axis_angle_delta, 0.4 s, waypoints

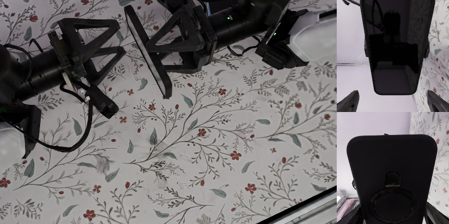R 365 -9 130, 3 100 0, 0 0 -100, 75. L 414 40 135, 2 -100 0, 0 0 -100, 94. Camera 126 83 746, 23 -11 -97, -42 -91 1

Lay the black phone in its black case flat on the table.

right position: 0.0 0.0 0.1; rotation: 0.52 -0.86 0.00 0.3; gripper: 3.4
left position: -1.7 -3.1 -0.1; rotation: -0.95 0.31 0.02 0.5; gripper: 9.5
